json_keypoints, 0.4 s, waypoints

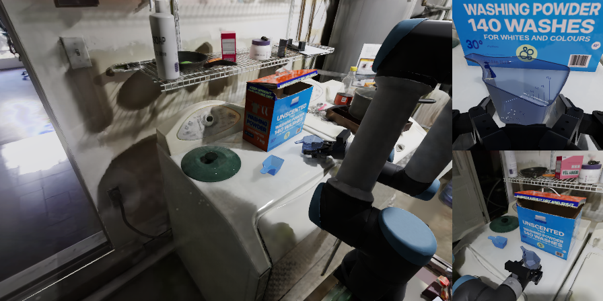R 435 -283 18, 92 20 -33, 21 -98 0, 77. Camera -3 519 560, 66 -50 -56, -59 -81 2
{"arm": {"points": [324.7, -307.1, 58.2, 425.2, -236.1, 18.4, 445.4, -330.5, 18.0]}}

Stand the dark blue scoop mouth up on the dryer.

{"arm": {"points": [324.6, -307.4, 58.8, 428.4, -253.3, 18.3, 441.3, -313.2, 17.9]}}
